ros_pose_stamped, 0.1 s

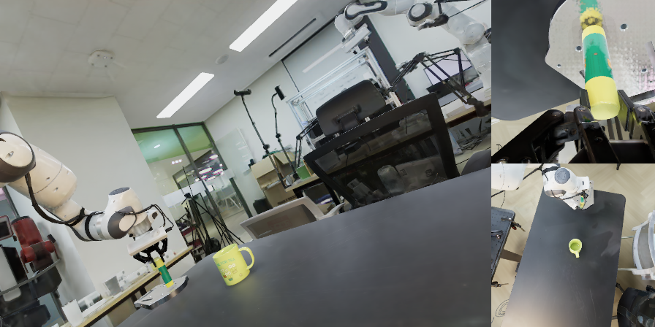R 682 477 118, 27 42 -87, -85 53 0, 30. Camera 157 -518 242, 81 59 6, 54 -70 -47
pose: {position: {x: 0.6821, y: 0.4769, z: 0.1176}, orientation: {x: -0.466, y: 0.846, z: 0.125, w: 0.226}}
gripper: {position: 0.0303}

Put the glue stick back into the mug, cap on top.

pose: {position: {x: 0.6808, y: 0.4474, z: 0.1532}, orientation: {x: -0.455, y: 0.853, z: 0.123, w: 0.225}}
gripper: {position: 0.0001}
